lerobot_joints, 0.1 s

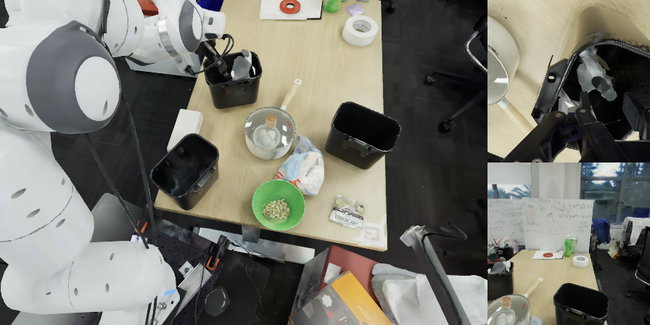R joints 27 21 -16 -114 -16 147 55, 663 94 191, 27 -20 -94, 53 84 -2, 40. Camera 74 -262 885, 40 19 -90, 41 -91 -1
{"j1.pos": 26.6, "j2.pos": 21.4, "j3.pos": -16.2, "j4.pos": -113.5, "j5.pos": -15.7, "j6.pos": 146.7, "j7.pos": 55.3, "grip.pos": 45}

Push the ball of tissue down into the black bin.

{"j1.pos": 26.8, "j2.pos": 24.3, "j3.pos": -16.8, "j4.pos": -112.3, "j5.pos": -15.6, "j6.pos": 148.4, "j7.pos": 57.5, "grip.pos": 45}
